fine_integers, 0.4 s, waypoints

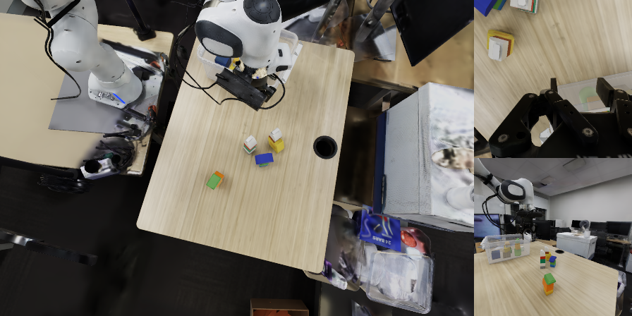R 538 -87 179, 2 1 -100, -87 50 -1, 56. Camera 531 -458 876, -3 22 -98, 99 12 0
53808,-8708,17863,-15638,27018,35,5646

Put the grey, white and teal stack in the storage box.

55091,-22259,15192,-12973,28718,3,5625
